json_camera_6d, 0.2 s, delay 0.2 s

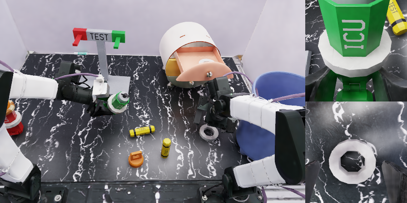R 225 88 851, 10 19 98, 96 24 -15, 86. L -153 18 825, 88 22 43, 0 89 -45, 46. Camera 708, 6 -69 -72
{"right": {"position": [0.225, 0.088, 0.851], "rotation": [0.260, -0.952, 0.162, 0.960, 0.237, -0.150], "gripper": 0.086}, "left": {"position": [-0.153, 0.018, 0.825], "rotation": [0.483, -0.395, -0.782, -0.003, 0.891, -0.453], "gripper": 0.046}}

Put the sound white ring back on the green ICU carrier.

{"right": {"position": [0.223, 0.109, 0.867], "rotation": [0.253, -0.951, 0.177, 0.962, 0.228, -0.151], "gripper": 0.087}, "left": {"position": [-0.154, 0.018, 0.825], "rotation": [0.482, -0.395, -0.782, -0.004, 0.892, -0.453], "gripper": 0.035}}
